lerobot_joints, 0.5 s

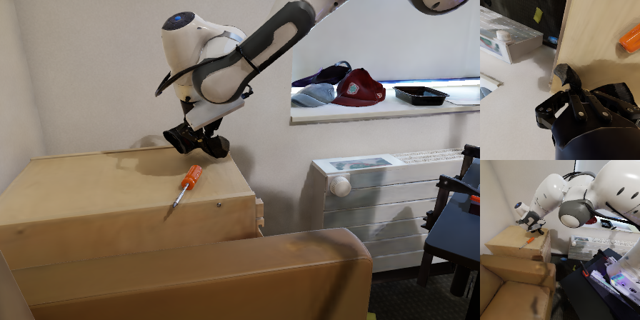R joints 43 74 -33 -58 3 128 48, 752 237 47, 25 -42 -88, 36 88 -32, 14. Camera 83 883 341, 61 -71 -35, -76 -64 -1
{"j1.pos": 43.3, "j2.pos": 73.9, "j3.pos": -32.7, "j4.pos": -57.9, "j5.pos": 3.2, "j6.pos": 128.0, "j7.pos": 47.6, "grip.pos": 15}

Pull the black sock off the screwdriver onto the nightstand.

{"j1.pos": 43.4, "j2.pos": 73.7, "j3.pos": -33.0, "j4.pos": -57.4, "j5.pos": 1.8, "j6.pos": 126.8, "j7.pos": 49.0, "grip.pos": 0}
